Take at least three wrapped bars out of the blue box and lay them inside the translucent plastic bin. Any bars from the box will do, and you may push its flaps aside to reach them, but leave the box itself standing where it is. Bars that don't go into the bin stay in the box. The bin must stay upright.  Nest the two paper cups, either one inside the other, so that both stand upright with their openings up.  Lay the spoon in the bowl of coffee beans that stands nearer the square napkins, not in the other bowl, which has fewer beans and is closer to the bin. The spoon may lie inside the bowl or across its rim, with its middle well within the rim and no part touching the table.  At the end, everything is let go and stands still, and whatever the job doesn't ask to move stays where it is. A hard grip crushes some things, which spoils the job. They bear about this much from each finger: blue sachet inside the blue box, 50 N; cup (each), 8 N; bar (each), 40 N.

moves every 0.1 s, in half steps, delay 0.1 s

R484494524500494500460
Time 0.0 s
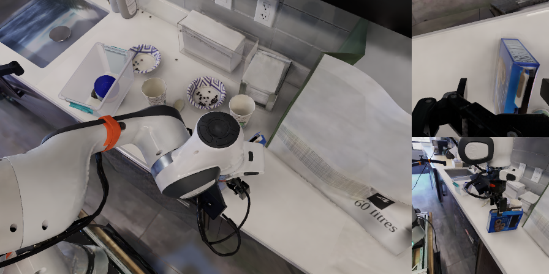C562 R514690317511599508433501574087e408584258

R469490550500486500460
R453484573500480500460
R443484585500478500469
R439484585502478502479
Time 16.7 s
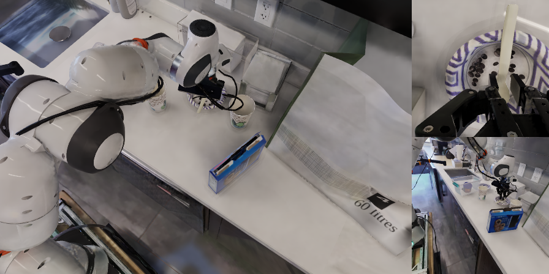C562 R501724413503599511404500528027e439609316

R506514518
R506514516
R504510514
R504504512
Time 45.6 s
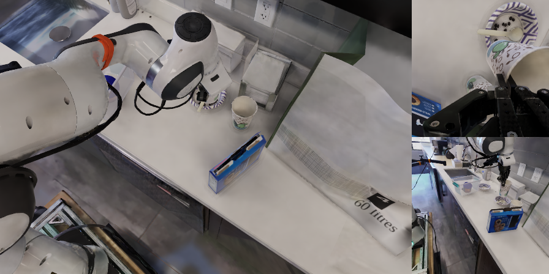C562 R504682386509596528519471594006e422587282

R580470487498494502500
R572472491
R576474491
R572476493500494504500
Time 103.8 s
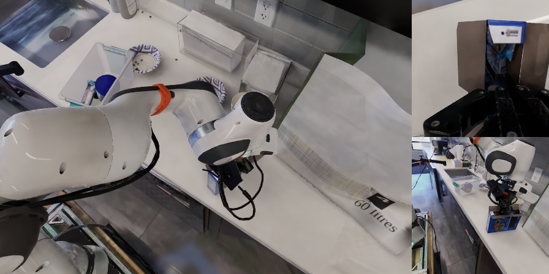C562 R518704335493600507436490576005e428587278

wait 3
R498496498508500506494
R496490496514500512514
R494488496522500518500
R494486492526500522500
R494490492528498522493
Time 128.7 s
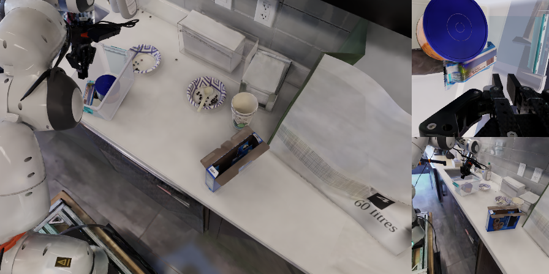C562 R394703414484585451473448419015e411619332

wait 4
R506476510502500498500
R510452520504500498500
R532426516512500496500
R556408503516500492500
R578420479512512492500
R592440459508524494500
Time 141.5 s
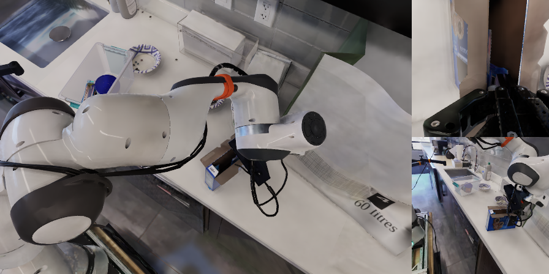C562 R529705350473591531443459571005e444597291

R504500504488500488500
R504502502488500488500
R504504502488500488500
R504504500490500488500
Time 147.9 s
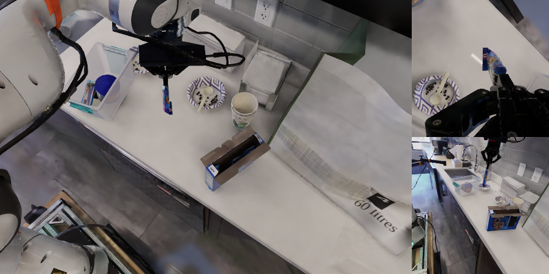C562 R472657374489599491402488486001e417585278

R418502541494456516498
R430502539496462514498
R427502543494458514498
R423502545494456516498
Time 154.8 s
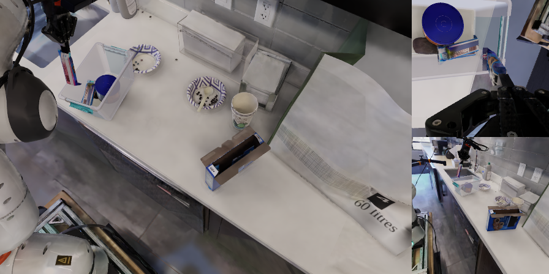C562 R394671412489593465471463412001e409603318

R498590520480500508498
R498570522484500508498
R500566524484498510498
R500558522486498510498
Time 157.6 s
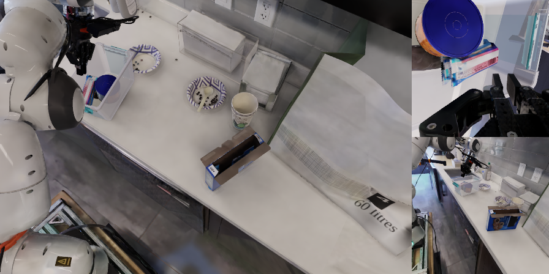C562 R394699415483584449474446420014e411621334

hold
hold
hold
hold
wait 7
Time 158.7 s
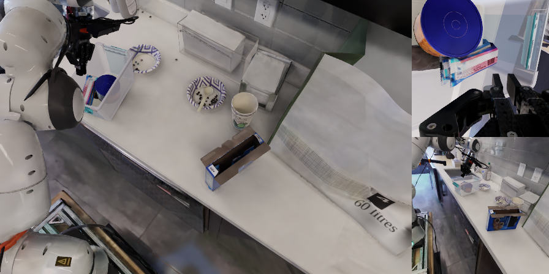C562 R394699414483584449474446420014e411621334

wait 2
R504480510
R508464520
R512436524512500496540
R518412530524500492540
R532414512528500490540
R546420495532498488540
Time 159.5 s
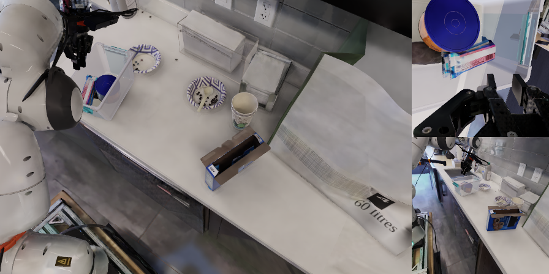C562 R395691417483587454473451417032e411618332

R558436473530498488540
R564448459528496488540
R552470463520496490532
R536488472512494492522
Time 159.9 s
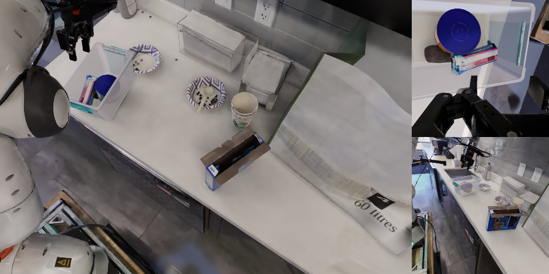C562 R401680416487593467469464412070e411607322

R520504484508494496513
R512512496506492496500
R512514504504492498500
R512510506504492498500
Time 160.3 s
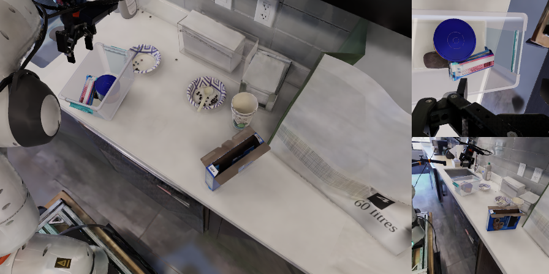C562 R403678412488594469469467411087e411601315

R510504508504494498500
R506500506
R504496504
R502496502
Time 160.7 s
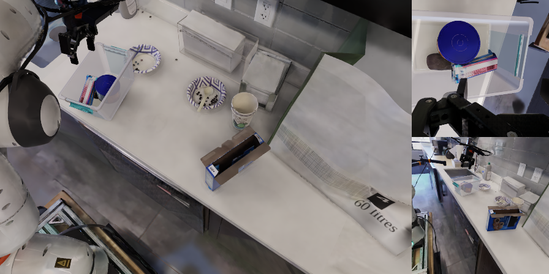C562 R404680413490595470471469410087e411601315

hold
hold
hold
hold
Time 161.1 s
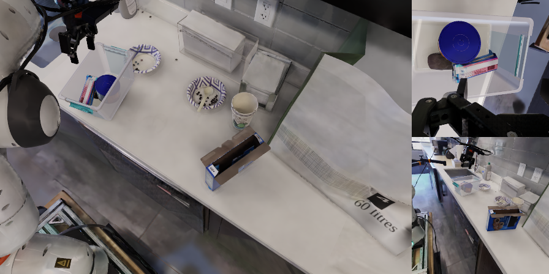C562 R404679413490595471471469409087e411601315

hold
hold
hold
hold
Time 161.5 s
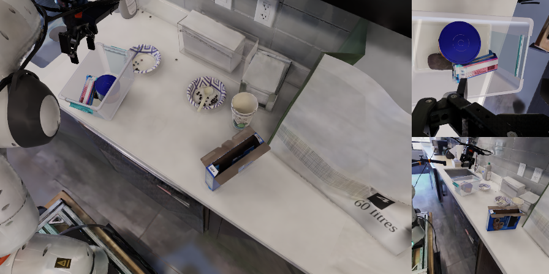C562 R404679413490595471471469409087e411601315

hold
hold
hold
hold
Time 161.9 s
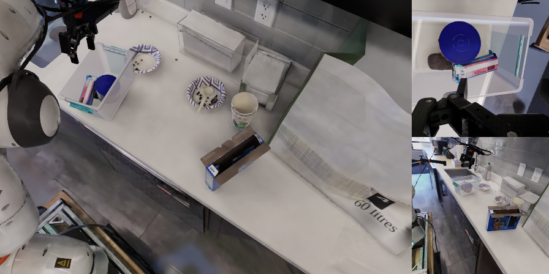C562 R404679413490595471471469409087e411601315

hold
hold
hold
hold
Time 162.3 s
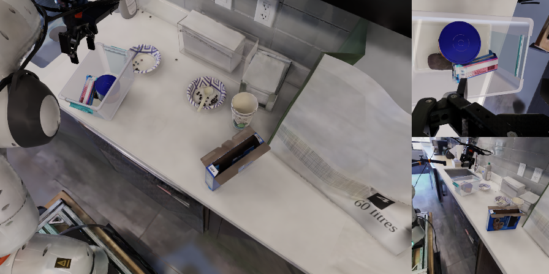C562 R404679413490595471471469409087e411601315

done
